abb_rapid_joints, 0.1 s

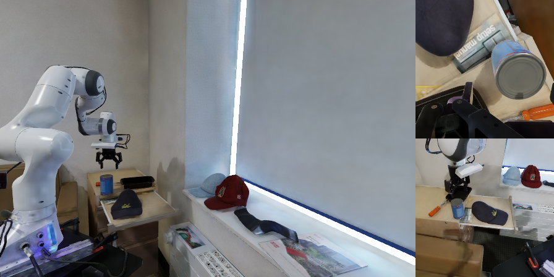R joints 20 31 12 -104 -9 136 7, 567 332 162, 1 1 -100, -46 89 1, 86. Camera -386 -816 546, 89 44 -13, 45 -89 3
MoveAbsJ [19.6,31.4,11.9,-103.8,-8.5,135.7,6.9], vmax, fine, tool0;
g_MoveTo 85.8;

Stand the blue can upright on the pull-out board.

MoveAbsJ [20.4,32.7,12.2,-102.5,-9.8,135.4,5.2], vmax, fine, tool0;
g_MoveTo 85.7;
